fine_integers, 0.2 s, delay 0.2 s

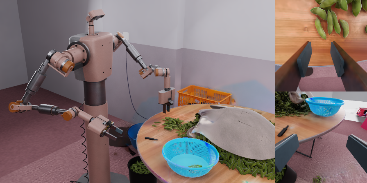R 368 -429 97, 93 -2 -36, -1 -100 3, 78. L 521 86 53, 1 0 -100, -44 -90 -1, 31. Camera 941 -1681 859, -32 88 -34, 94 34 0
36819,-42940,9678,25609,77,17631,7800,52126,8629,5266,-30558,7089,-118,3107

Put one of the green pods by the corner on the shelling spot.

36717,-42925,9460,25614,71,17624,7800,51843,8597,4582,-30565,7142,-86,3023
